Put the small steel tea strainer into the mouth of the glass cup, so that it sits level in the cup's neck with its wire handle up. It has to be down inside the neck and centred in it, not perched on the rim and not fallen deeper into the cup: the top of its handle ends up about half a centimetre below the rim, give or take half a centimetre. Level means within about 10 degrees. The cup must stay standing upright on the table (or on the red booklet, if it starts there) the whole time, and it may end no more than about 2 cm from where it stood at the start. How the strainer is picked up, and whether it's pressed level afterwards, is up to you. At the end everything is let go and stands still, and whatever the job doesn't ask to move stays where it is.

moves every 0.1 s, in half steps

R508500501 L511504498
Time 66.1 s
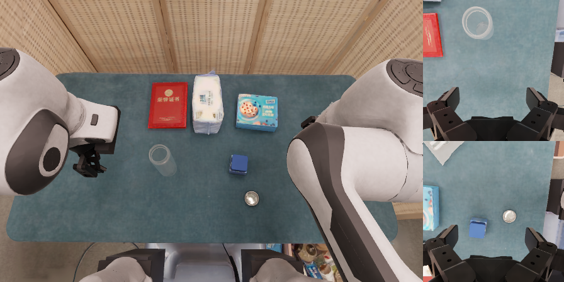C569 R557640292497600500497500400085e555557173 L433640295499600502499502400085e430556174

R518500500 L520510496
R543500500 L548522491
R564500501 L573534487
R567500501 L573536487
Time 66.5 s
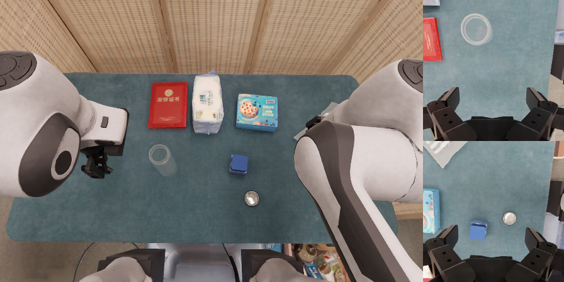C569 R561640292496600501496501400085e555557173 L438641294498600502498502400085e430556174

R578500502 L581542484499498498493
R584502502 L584544484500496497493
R592502503 L591546483499496496493
R572504504 L572540488
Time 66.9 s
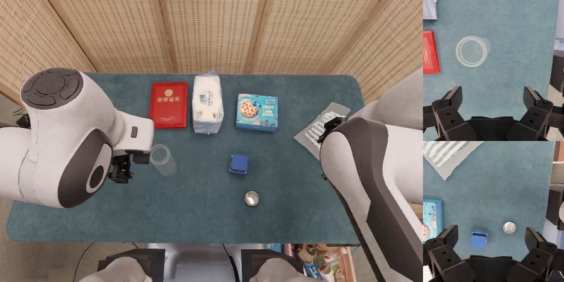C569 R571639291496600502496502400085e555557173 L450645291498600502497502400078e430556174

R572506507 L573542487497498497495
R570508508 L577544489
R579510509496496495500 L589548487
R566510509495496497500 L575542489
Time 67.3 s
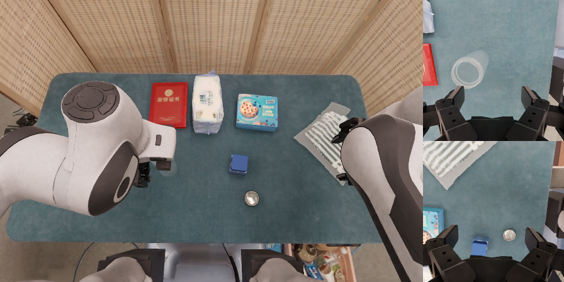C569 R580639291496600502496502400085e555557174 L460650289498600502497502400073e430556176

R560510509 L576544487497496497495
R556508510 L579546488497496497495
R557508509 L589550487497496497495
R549508508 L573544487
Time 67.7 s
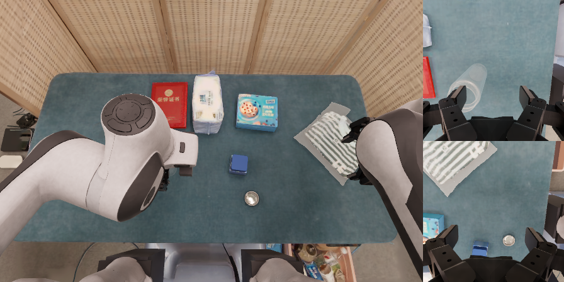C569 R586639292496600502496502400085e555555176 L471654288498600503497503400068e430554180

R541508507 L576546487496496498494
R534508505 L580546486496496498495
R531508505 L592546487496496495500
R528510505 L577538489496496495500
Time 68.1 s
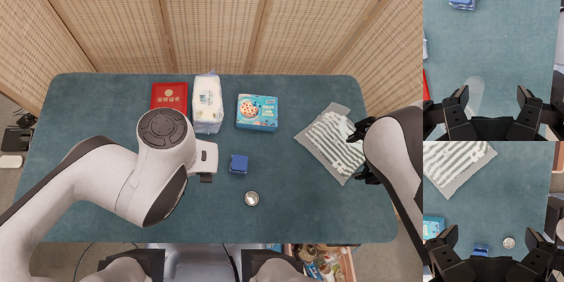C569 R589639292496600502496501400085e555555178 L481660285498600503497503400062e432552184

R525510505 L580540489495496497495
R522510505 L586542490495496497495
R520508504 L596546489495496497495
R520508504 L580540489495496497500
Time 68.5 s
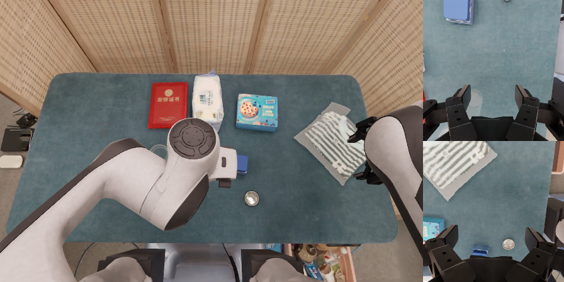C569 R590639292496600501497501400085e556555178 L491664284497600503497503400057e435551190

R517508504 L585544488493496495495
R511506504 L587546488493496495495
R507504502 L595550487495496497500
L579542488495498497500
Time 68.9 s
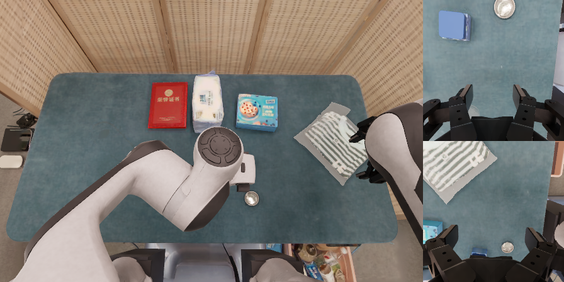C569 R592640292497600500498499400085e556554181 L502669282499600502498502400052e438550198

L579546488496498498500
R499496498 L579550490
R497498497 L586554490
R497498497 L570546493
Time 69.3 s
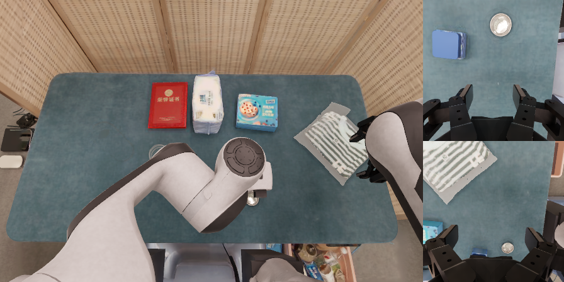C569 R592640293497600500498499400085e556554181 L513674279499600503498503400052e442549207

R497498497 L574552494494498500494
R497498497 L575556496494498500494
R497498497 L583562495494498500495
R497498497 L570554495
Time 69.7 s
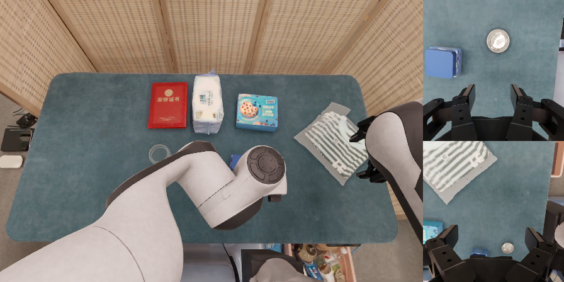C569 R592640293497600500498499400085e556554181 L522680278498600502498502400046e446550218

R497498497 L571560494495498497500
R497498497 L567562495
R497498497 L567564492
R497498497 L559558489
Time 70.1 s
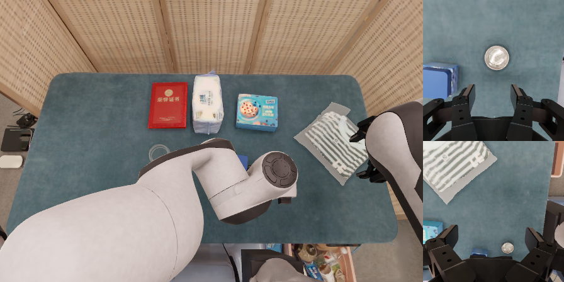C569 R592640293497600500498499400085e556554181 L530687277499600502498502400046e450553230

R497498497 L549554492
R497498497 L537550497
R497498497 L528544502
R497498497 L523540502
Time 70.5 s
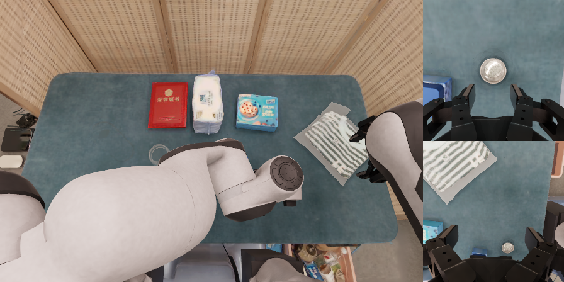C569 R592640293497600500498500400085e556554181 L535693276500600500498500400046e453556237

R497500497 L520536502
R497502497 L518532500
R497502497 L516530500
R497504497 L514530501
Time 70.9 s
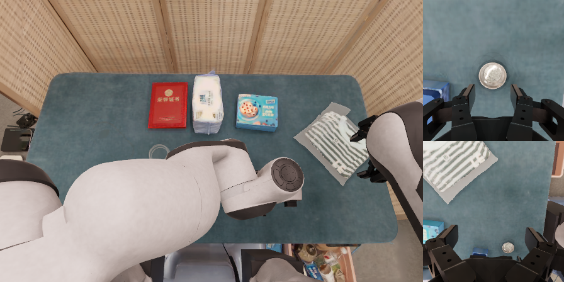C569 R592640293497600500498500400085e556554180 L536696276500600500498500400046e455558240

R497504497 L513532502
R497504497 L510526502
L510522502
L510518502
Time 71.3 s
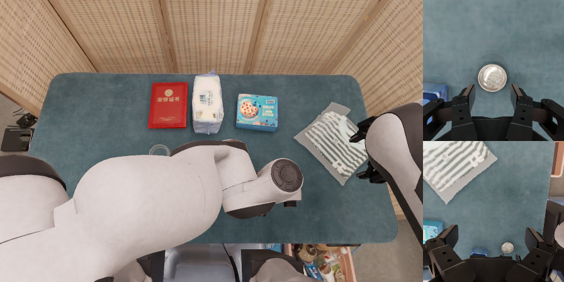C569 R592640292497600500498500400085e556554180 L537698276500600500498500400046e456559242

L510514502
L508512501
L508512501
L507512502
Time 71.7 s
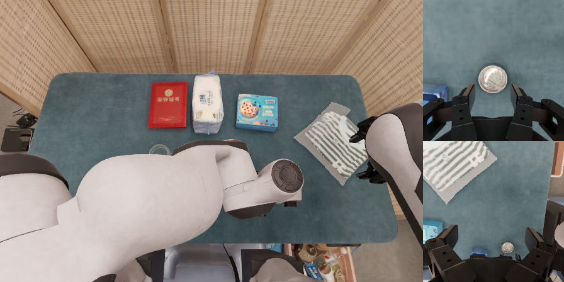C569 R592640292497600500498500400085e556554180 L537699276500600500499500400046e456559242

L506510500
L503506500
hold
hold
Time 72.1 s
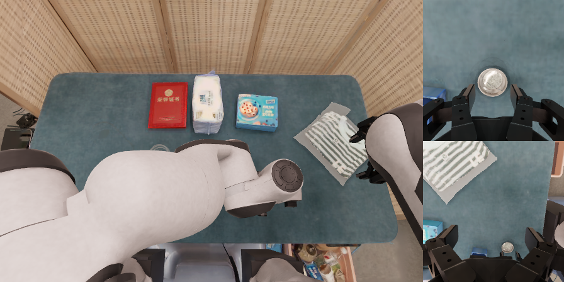C569 R592640292497600500498500400085e556554180 L538700276500600500499500400046e457560244

L498496501
L498496501
L498496501
L497498500
L497498500
L497498500
L497498500
L497498500
L497498500498476501500
L497498500498450501500
L497498500498424501500
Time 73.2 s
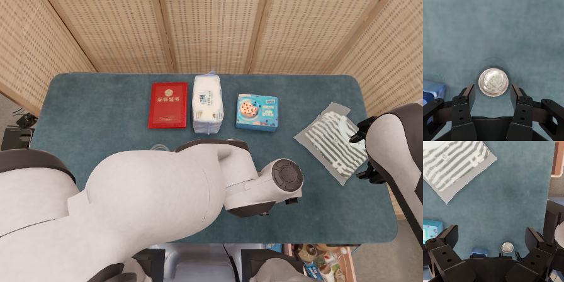C569 R592640292497600500498500400085e556554180 L538700276499600500514500401046e457561244

L499496498500406500500
L500498494499414498491
L500500494499426498491
L498510494497436497484
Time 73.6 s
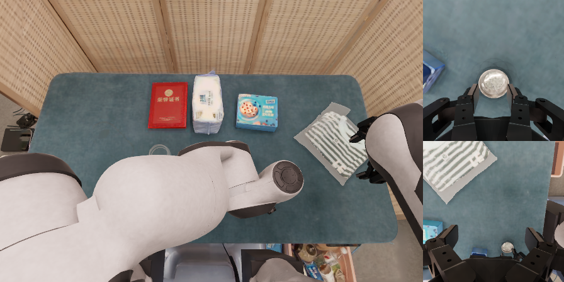C569 R592640292497600500498500400085e556554180 L538702276499600501553502415037e459561243

L496516495496442498492
L496516493496458498493
L497520490495464497492
L498524489495468497492
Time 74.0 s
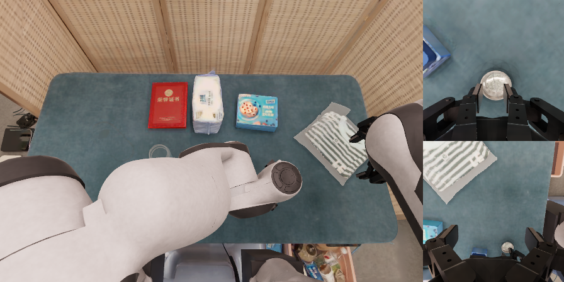C569 R592640292497600500498500400085e556554180 L537703277499600502570502429025e460561242

L500528487495470497494
L501530489493470498500
L501530489493474498500
L502530490493478498500
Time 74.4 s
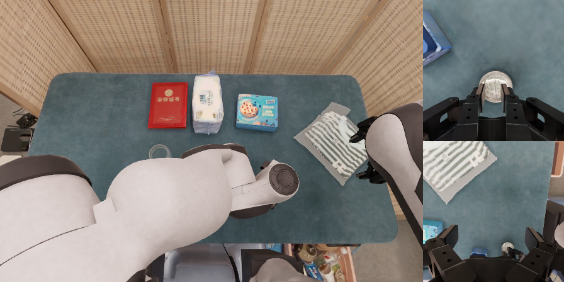C569 R592640292497600500498500400085e556554180 L537706277499600502579502439022e462562243

L503522492493484498500
L503516492495490497500
L505512493496494498500
L505508493496496498500
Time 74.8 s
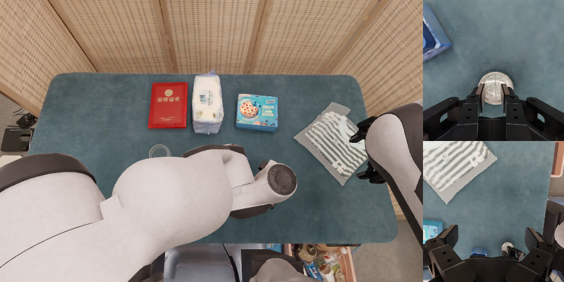C569 R592640292497600500498500400085e556554180 L537707277499600502582502442022e463563243

L505508493496496498500
L505508493496496498500
L505508493496496498500
L503506495
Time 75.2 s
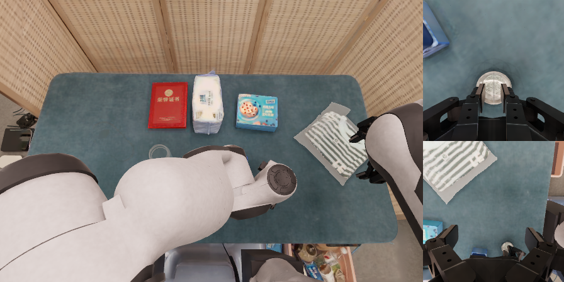C569 R592640292497600500498500400085e556554180 L537708276500600501583501444022e463563243

L503504497
hold
hold
hold
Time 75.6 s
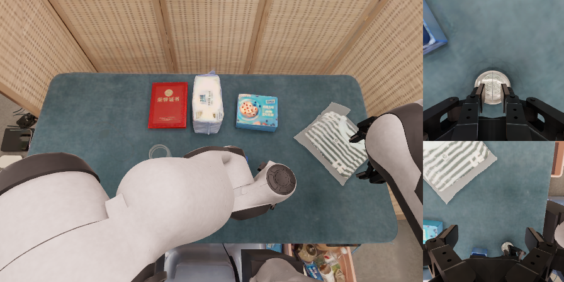C569 R592640292497600500498500400085e556554180 L537709275500600500583500445022e463563244

hold
L500498503500502500478
L498498501500502500478
L498500501498502501480
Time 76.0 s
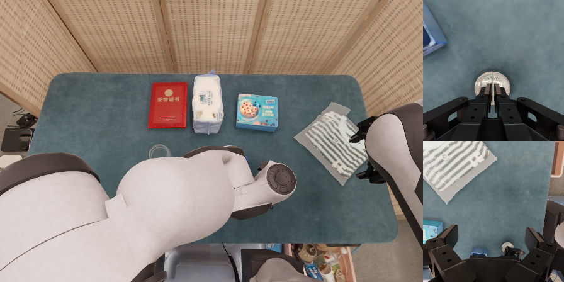C569 R592640292497600500498500400085e556554180 L537708276500600500583500444004e463563244

L498500501498502501495
hold
hold
hold
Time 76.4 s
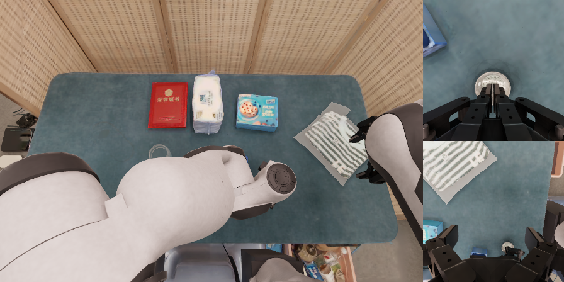C569 R592640292497600500498500400085e556554180 L538708276500600500582500443002e463563244

hold
hold
hold
hold
L499488498
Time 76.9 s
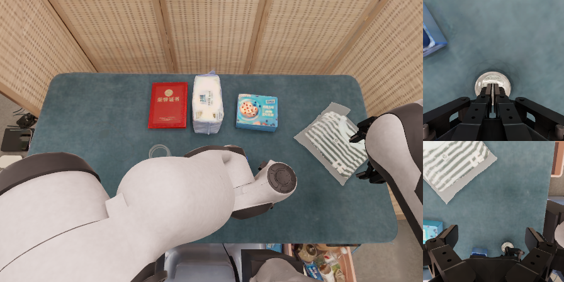C569 R592640292497600500498500400085e556554180 L537708276500600499583500444002e463563244

L499478498
L497444500
L494414500
L483372504
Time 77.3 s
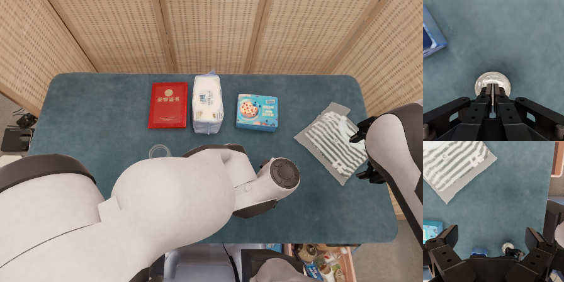C569 R592640292497600500498500400085e556554180 L539704276500600497583498444002e461561242

L471344506
L452330512506500500498
L439330512506500500498
L419342516
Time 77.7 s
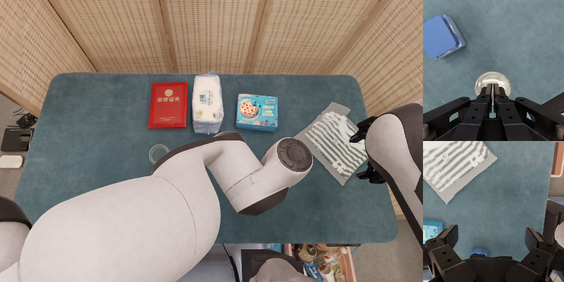C569 R592640292497600500498500400085e556554180 L536681279500600495582497443002e452554229

L405354518503500503498
L388372523501498504498
L379386528498498504498
L380412529
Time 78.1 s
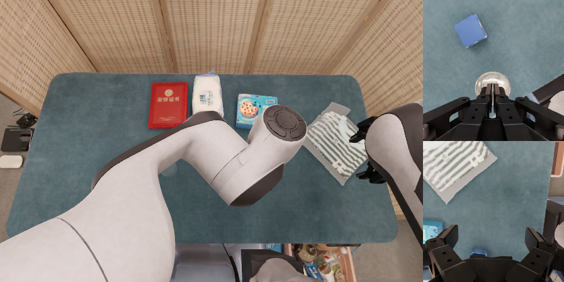C569 R592640292497600500498500400085e556554180 L523661283499600493582497443002e442549216

L386432527500498503498
L393448523498496504498
L421468510
L421474512500496503498
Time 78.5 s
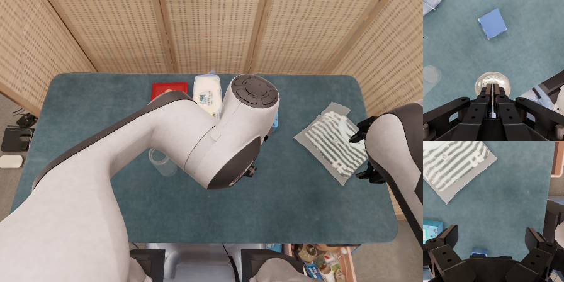C569 R592640292497600500498500400085e556554180 L511653288498599490582496443002e438549210

L415478515498498501498
L402476518497498503498
L417480513
L415482515
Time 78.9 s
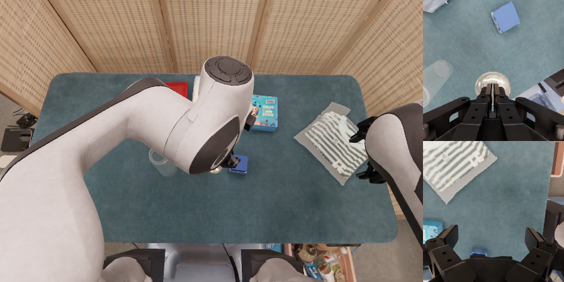C569 R592640292497600500498500400085e556554180 L501650292497599487582495443002e436548208

L411488516501496502498
L399490518500496503498
L414492510
L410496514502496506498
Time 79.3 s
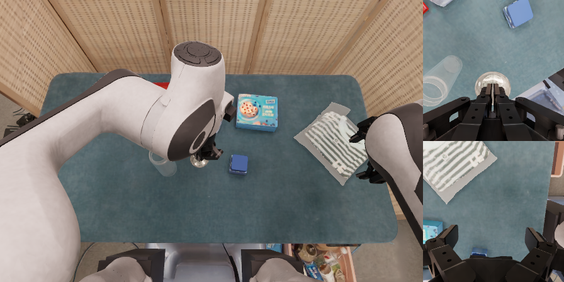C569 R592640292497600500498500400085e556554180 L490649296498599484582492443002e434548207

L405502515502498506498
L393506520504498507498
L410504514504498507498
L405508515505498509498
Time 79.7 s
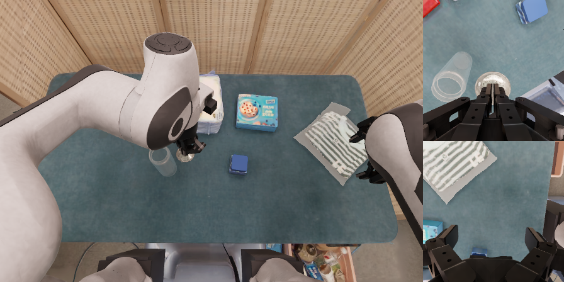C569 R592640292497600500498500400085e556554180 L480651300499598482582490444002e433548208

L410512514505500509498
L410514514505500509498
L420514511507500508498
L428514512508500509498
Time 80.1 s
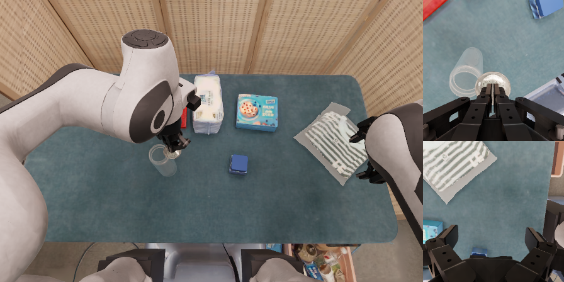C569 R592640292497600500498500400085e556554180 L471652302499598481582490444002e432548208

L438514511508500509498
L445514510509500508498
L451514510509500508498
L455514509509500508498
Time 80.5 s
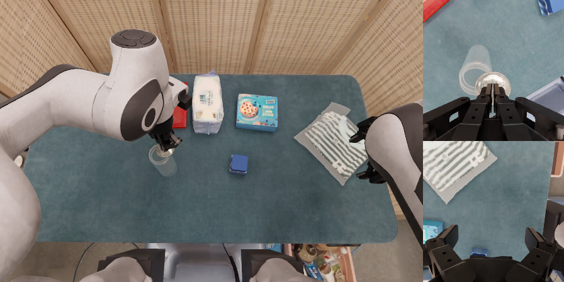C569 R592640292497600500498500400085e556554180 L466653303499598481583490444002e432548208

L458514510509500508498
L460514508509500508498
L458516510509500508498
L461516510508500509498
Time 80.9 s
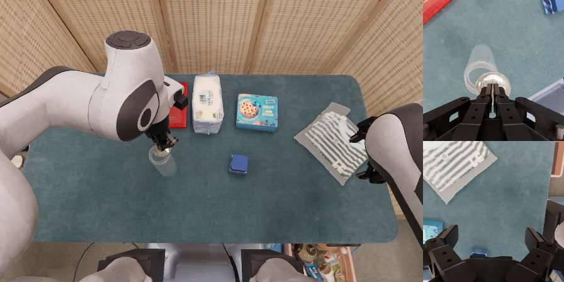C569 R592640292497600500498500400085e556554180 L464655304499598481583491444002e432548209

L465512509507500508498
L470510508507500508498
L474510507507500508498
L474510507507500508498
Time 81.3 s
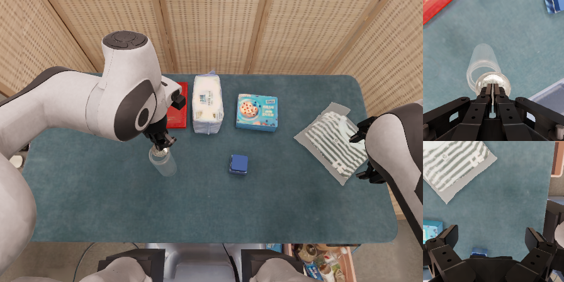C569 R592640292497600500498500400085e556554180 L463655304499598481583491444002e432548209

L475510505507500508498
L475510505507500508498
L480508504507500508498
L486504502505498503498
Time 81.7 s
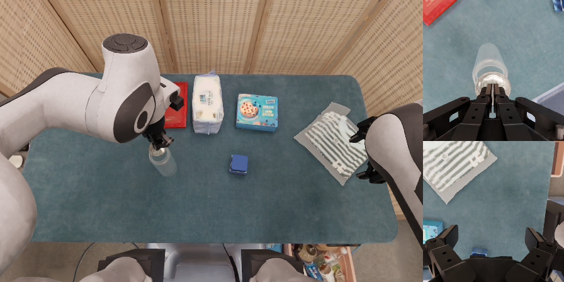C569 R592640292497600500498500400085e556554180 L460656305496598483582494443002e432548209

L494500500
L499496498
L500494497
L500494497
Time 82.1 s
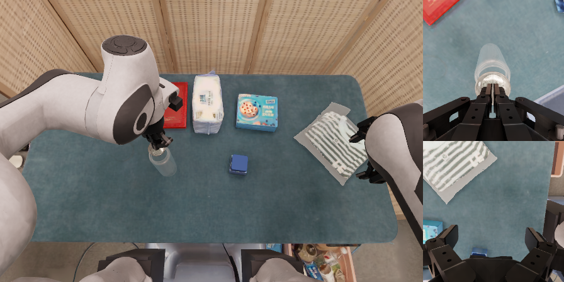C569 R592640292497600500498500400085e556554180 L460657305496599484583494444002e432548208

L500494497
L500496497
L502498496
hold
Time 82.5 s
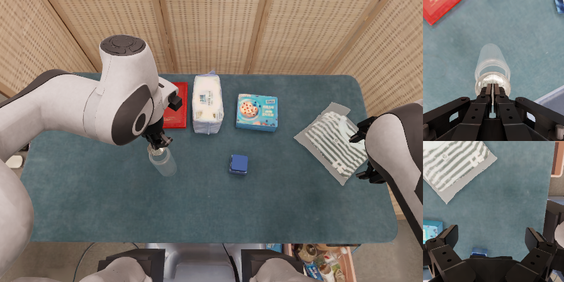C569 R592640292497600500498500400085e556554180 L460656305496599485583495444002e431548208

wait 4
L503504500
L502510499
L500516500
L499522498
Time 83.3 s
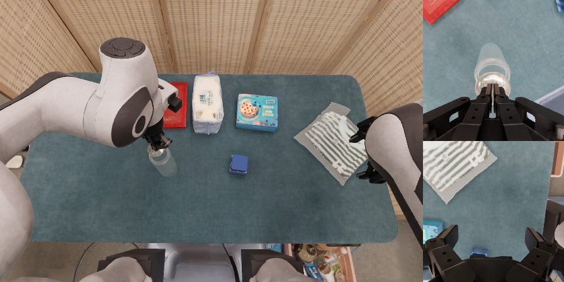C569 R592640292497600500498500400085e556554180 L459657305496599485583495444002e431548207

L500526497
L500528497
L499530496
L499530496
